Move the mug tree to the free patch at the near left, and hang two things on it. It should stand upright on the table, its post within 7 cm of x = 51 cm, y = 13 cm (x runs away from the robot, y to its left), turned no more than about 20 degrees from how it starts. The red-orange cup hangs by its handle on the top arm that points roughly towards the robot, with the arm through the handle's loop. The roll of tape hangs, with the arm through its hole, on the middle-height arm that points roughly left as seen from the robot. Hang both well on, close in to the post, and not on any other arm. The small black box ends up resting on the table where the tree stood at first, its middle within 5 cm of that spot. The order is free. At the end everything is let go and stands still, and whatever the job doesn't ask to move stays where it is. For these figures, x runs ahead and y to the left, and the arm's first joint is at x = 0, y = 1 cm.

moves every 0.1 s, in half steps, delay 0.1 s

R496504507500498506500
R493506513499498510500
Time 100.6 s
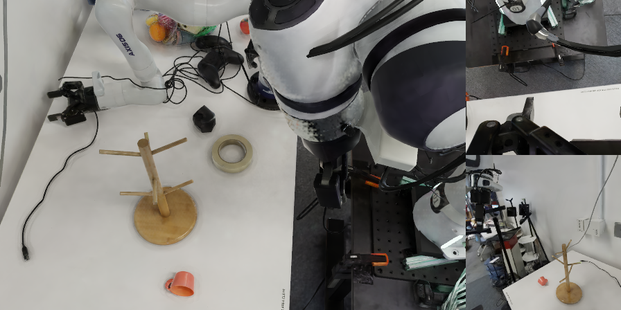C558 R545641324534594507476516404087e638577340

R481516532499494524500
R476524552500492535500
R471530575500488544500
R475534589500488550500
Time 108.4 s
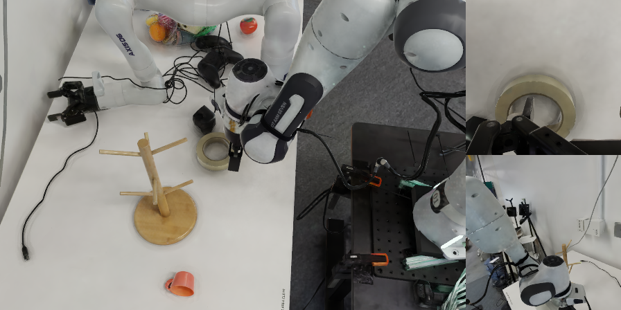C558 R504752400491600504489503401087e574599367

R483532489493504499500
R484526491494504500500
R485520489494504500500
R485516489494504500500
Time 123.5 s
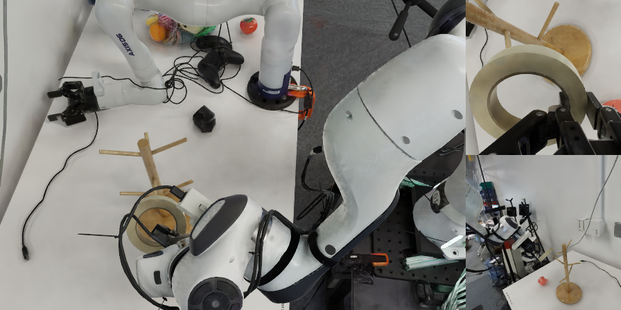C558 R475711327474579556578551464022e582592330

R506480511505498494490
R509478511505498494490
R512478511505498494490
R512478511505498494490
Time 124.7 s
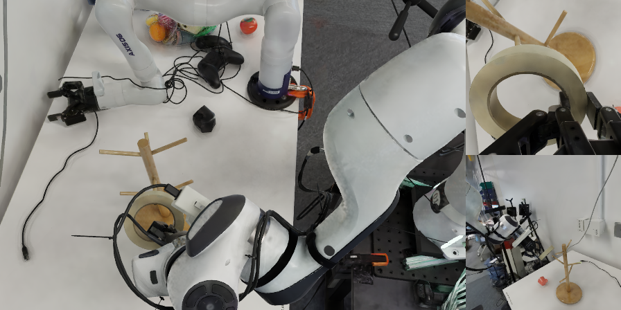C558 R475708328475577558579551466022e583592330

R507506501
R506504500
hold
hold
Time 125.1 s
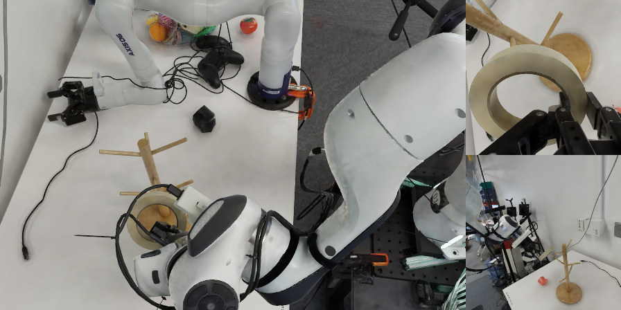C558 R476709328476578558579550466022e583592330

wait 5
R496506507501498501490
R495512514503498503490
R490524534509498505490
R482534552516496509490
R474544569522496512490
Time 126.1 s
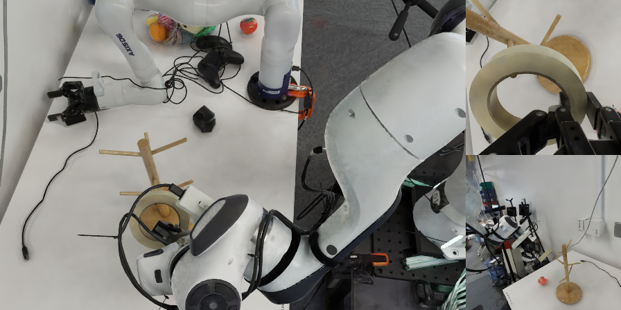C558 R477710331476576560580551468022e582592330

R470556576526496513490
R468560572529498513490
R468556561529498513490
R469544545526498513490
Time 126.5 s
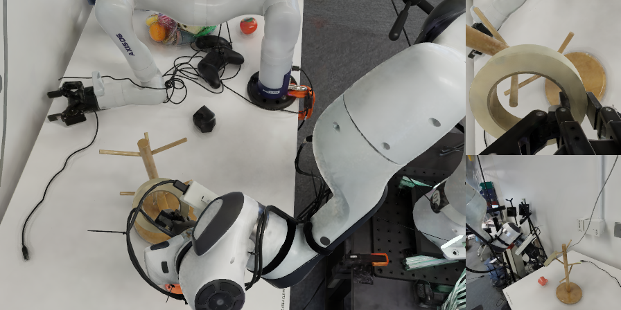C558 R475718343472567569578557476022e578595329

R469534534523498513490
R467524527522498512490
R465518525522498512490
R465514522520498511490
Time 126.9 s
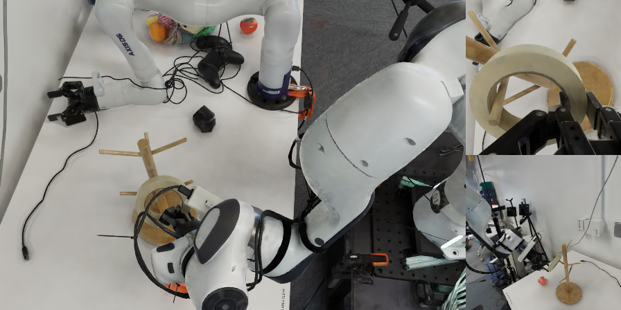C558 R475722347471562573577560480022e575598328

R465508517517498511490
R466510512516500509490
R466510512515500511490
R466512512515500511490
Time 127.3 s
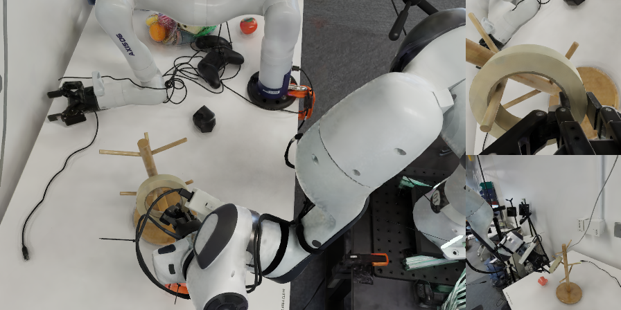C558 R475724349470559575577561482022e573600327

R468512511513498509490
R469510510512498508490
R471510508512498508490
R472510507510498510490
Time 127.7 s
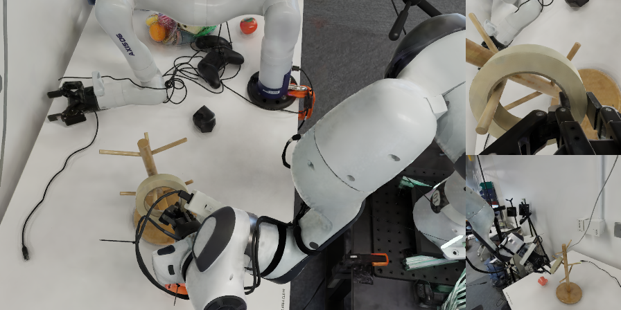C558 R474725350470557576577562483022e572601326

R473508505509498508490
R475508504509498508490
R475506504509498508490
R475506504509498508490
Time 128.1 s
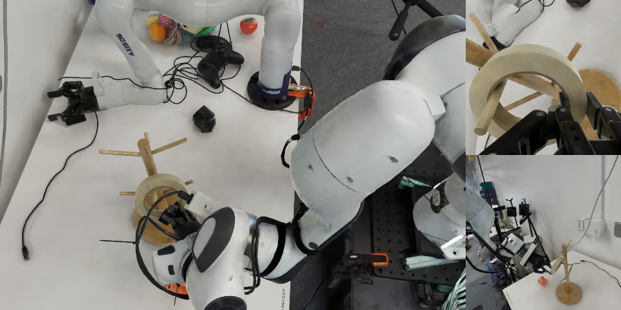C558 R474725350470557576576563484022e572602326

R475506504509498508490
R476506502507500507490
R482502502504500504490
R487500499
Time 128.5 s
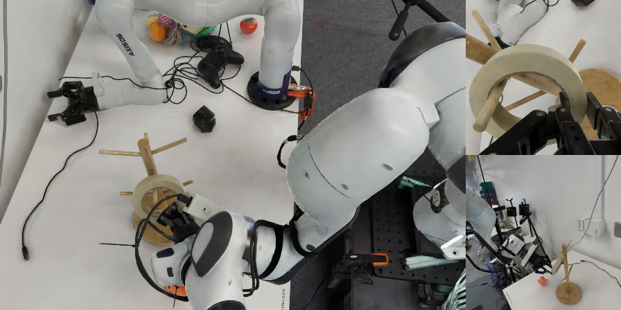C558 R471726350468554578575565486022e571604325

R494498500
hold
R503496500
R504496501
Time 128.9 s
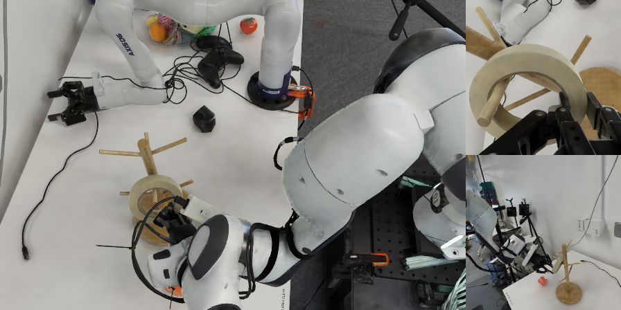C558 R470726350467553578574566486022e570605324

R504498501
R504498501
R504498501
R504498501
R504498501
R504498501
R504498501
R504498501
R504498501
R504498501
R504498501
R504498501
R504498501
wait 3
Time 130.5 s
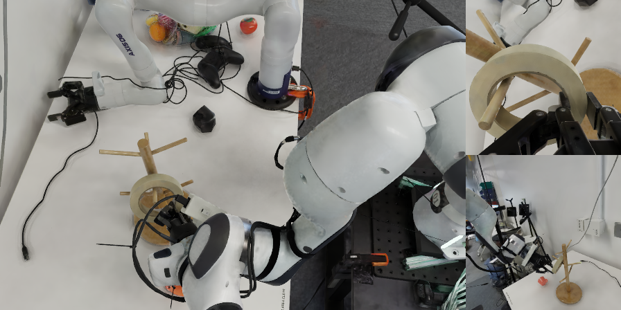C558 R471726351468553578574566486022e570604324

hold
hold
R500502497500500500529
R500502497500500500529
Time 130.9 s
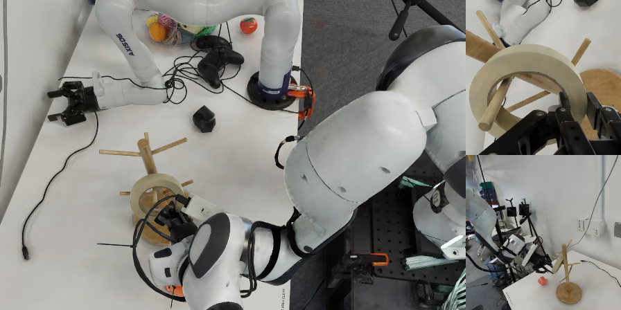C558 R471726351468553578574566486026e570604324

R500502497500500500529
R500502497500500500520
R500502497500500500510
hold
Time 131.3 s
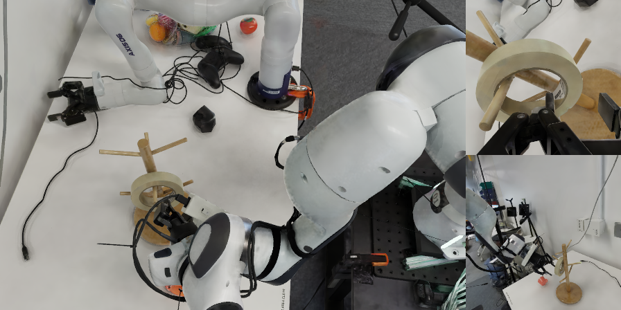C558 R471725351468553578574566486051e570604324

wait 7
R499500499
R500500497
R505492486
R509486476500500497500
R514486453494498492500
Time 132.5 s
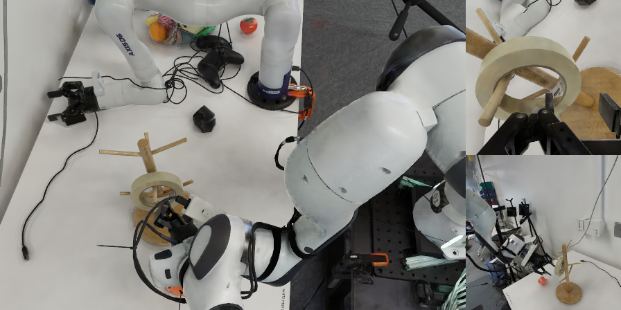C558 R471726349467554578574566486050e571604324

R521488437490496485500
R520508426484494476537
R517526423481492471537
R510536433481492471535
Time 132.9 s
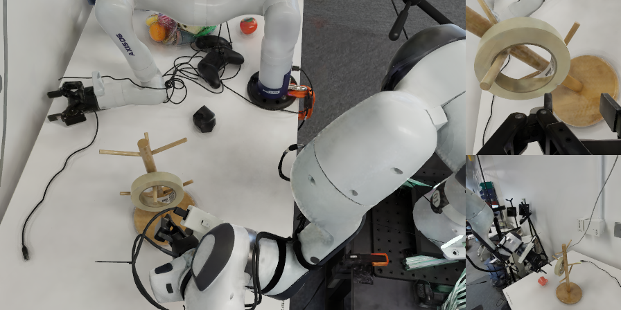C558 R474726339469560574580558486062e572603324

R502550433478490471525
R495560432476490470515
R492570427476490470506
R490576420475492471500
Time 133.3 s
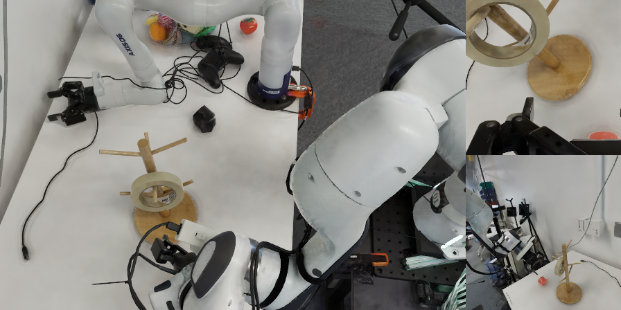C558 R476731329475571566588545486087e571604324

R489578415475492471500
R487574417476492472500
R485558437479494478500
R484554447482494481500
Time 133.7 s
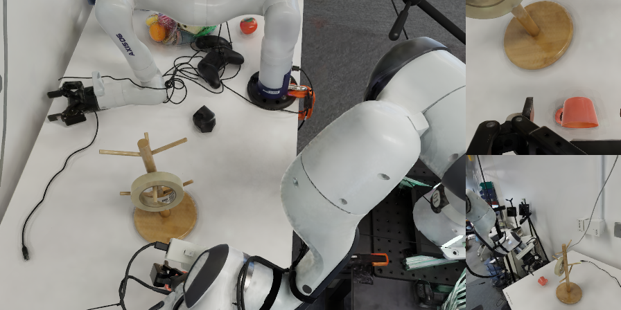C558 R477739317481580557594532486087e567608324

R484550455482494481500
R486548459484496482500
R486546465484496485500
R486542468485498486500
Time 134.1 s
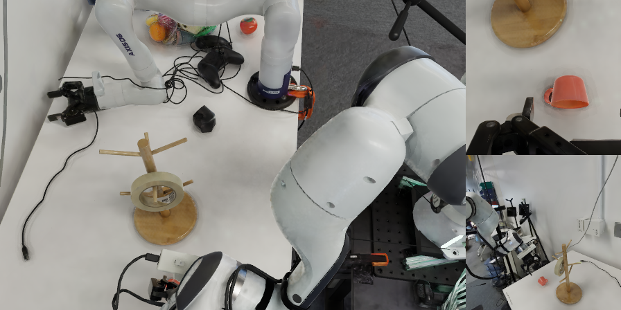C558 R477744312486584552596523488087e564611325

R488538472487498488500
R488532478490498490500
R488532481490498490500
R490534485490498490500
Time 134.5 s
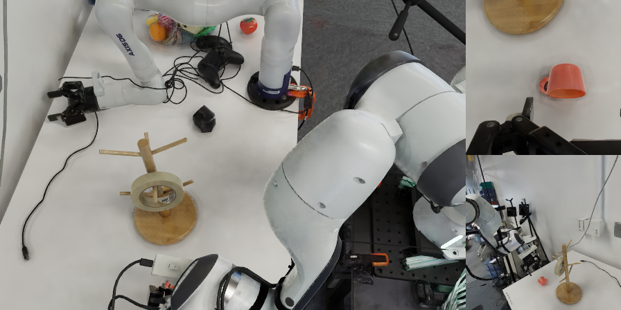C558 R476746310489587549598519489087e563613326

R490536485487500491500
R488534486488500492500
R490530488490500493500
R490524488493500496500
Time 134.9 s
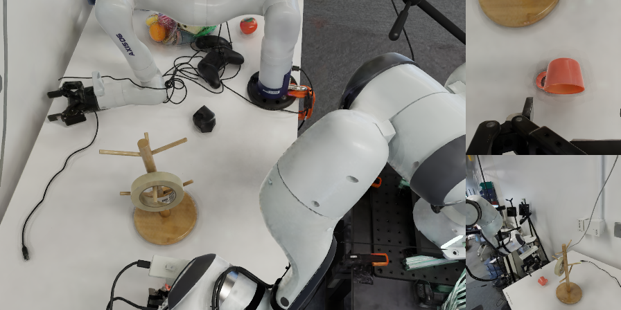C558 R476748309491588546598516489087e562615326

R491522489493502496500
R491520489494502497500
R490518490494502497500
R491518492494502497500
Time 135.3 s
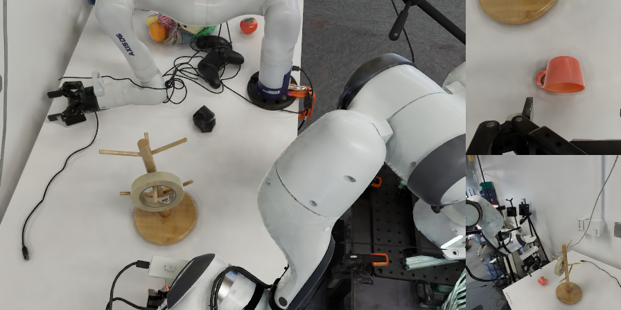C558 R476749308491589545598515489087e561616327

R493516493
R493514496
R496508499
hold
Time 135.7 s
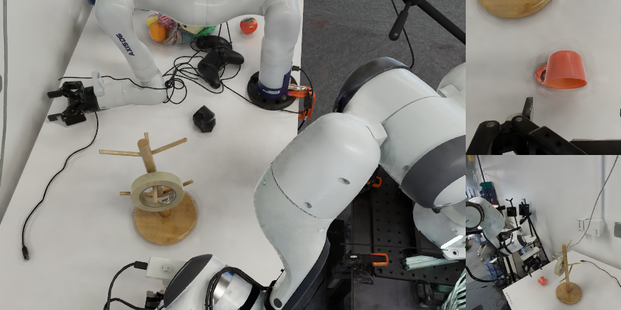C558 R475751308493590543598514488087e560617327

hold
R501496499
R503496500
R503496500
R503496500
R503496500
R503496500
R503496500
R503496503
R503496503
R503496503
R503496503
R503496503
R503496503
R503496503
R503504506
R502510510
R499528518
R497542524501502499500
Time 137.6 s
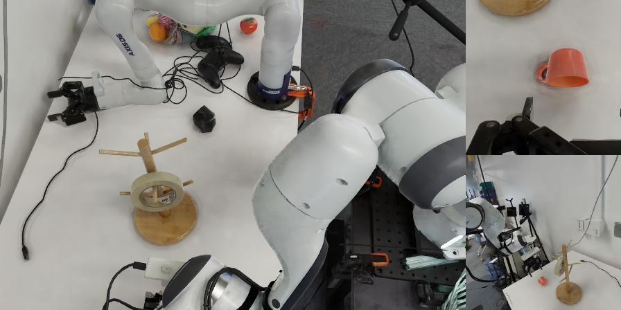C558 R475752308493590543598514488087e559618327

R494542521
R489548520
R488548516
R484546515
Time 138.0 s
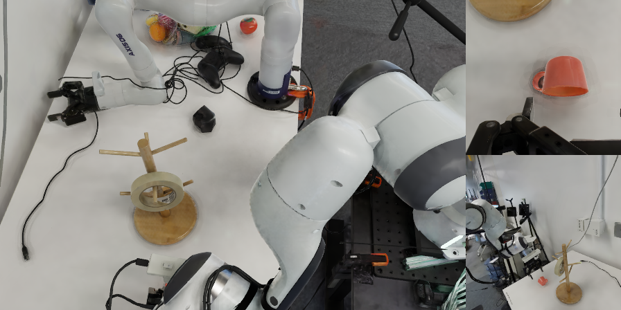C558 R476755311494590544598513487087e559619327

R482544513
R479540511500500503500
R478538509
R476538508
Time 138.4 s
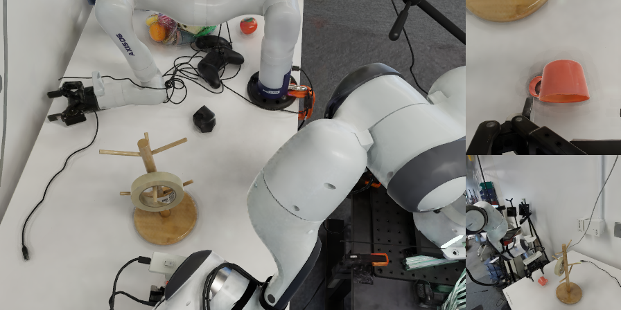C558 R476759313495590544598512487087e558621327

R478534506
R478532506
R476530505
R476526505
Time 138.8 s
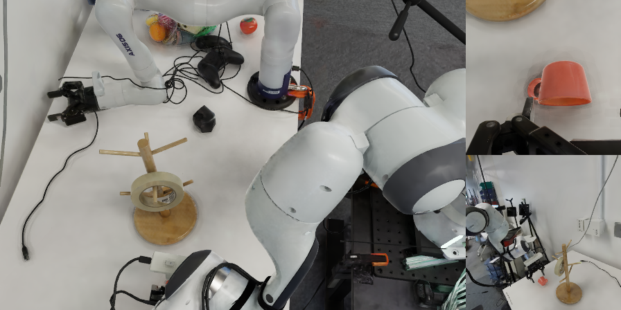C558 R476761314496590544598512486087e557622327

R477524504
R477522504
R477520504
R477520504500500503460
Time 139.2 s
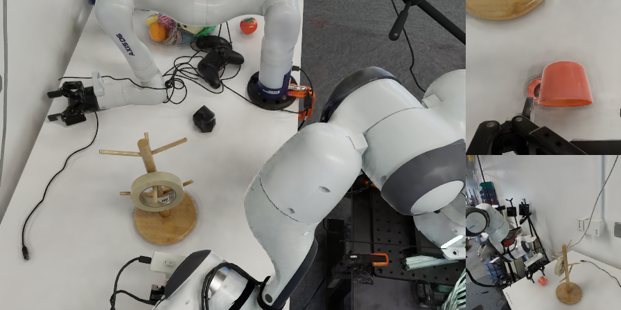C558 R476761314496590544598512486087e557623327

R477520504500500503460
R480518503500500503460
R486516500501498501460
R493508499501500501460
